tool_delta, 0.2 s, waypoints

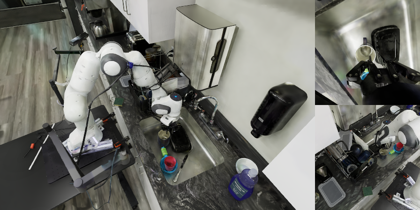R 87 1043 755, -5 100 0, 100 5 4, 37. Camera 1172, 0 71 70, 100 0 0

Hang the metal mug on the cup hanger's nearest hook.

R503505537499500499499
